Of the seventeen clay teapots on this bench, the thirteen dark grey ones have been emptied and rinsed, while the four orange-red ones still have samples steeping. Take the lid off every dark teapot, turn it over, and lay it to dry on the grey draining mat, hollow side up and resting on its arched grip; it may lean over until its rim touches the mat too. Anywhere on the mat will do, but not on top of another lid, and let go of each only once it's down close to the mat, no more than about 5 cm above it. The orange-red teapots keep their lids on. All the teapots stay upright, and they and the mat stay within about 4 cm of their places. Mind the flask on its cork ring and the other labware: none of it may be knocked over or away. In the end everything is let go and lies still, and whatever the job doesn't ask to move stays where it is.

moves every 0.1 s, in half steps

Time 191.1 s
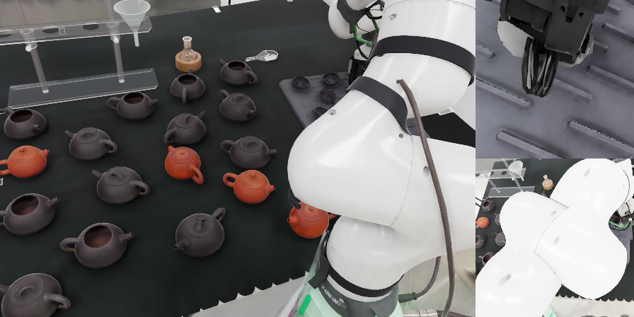C546 R594677493500600500442500582049e566554397

R496498500
hold
hold
hold
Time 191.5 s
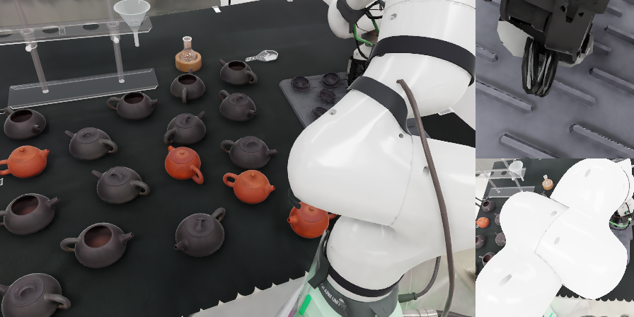C546 R594677493500600500442500582049e566554397

hold
R500500498500500500526
R500498498500500500526
R500498498500500500520
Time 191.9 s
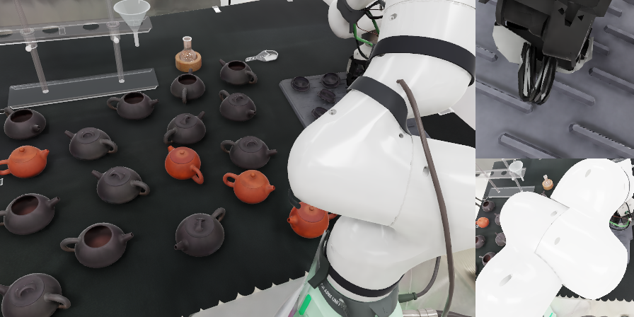C546 R594677493500600500443499582061e566554397

R500498498500500500512
R500498498500500500508
R500498498500500500505
hold
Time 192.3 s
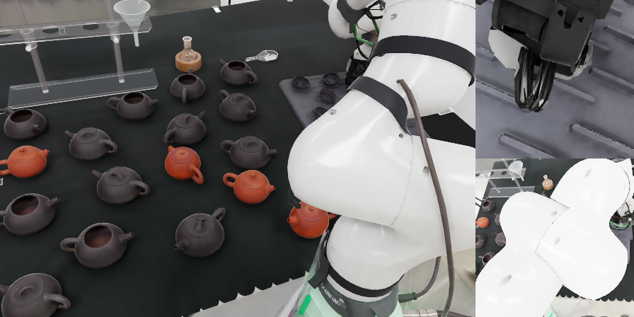C546 R594677493500600500443499582066e566553397

hold
R498488498
R498476498
R483446492
R468418485
R430398467506494499500
